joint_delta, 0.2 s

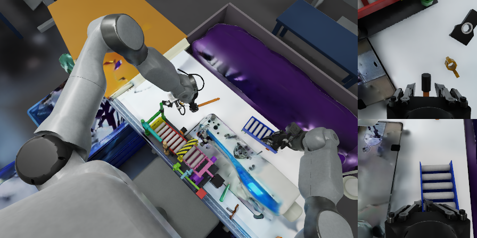R joints 10 69 -72 37 30 0 -63, 609 -95 41, -5 40 -92, 99 13 0, 9. L joints 149 59 -59 -81 57 -16 9, 509 248 2, 21 -9 -97, 37 93 -1, 43. Camera 137 -34 1086, 24 25 -94, 73 -69 0

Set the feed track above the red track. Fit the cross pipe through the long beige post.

R493509500488500503504499 L511505499515502503495501
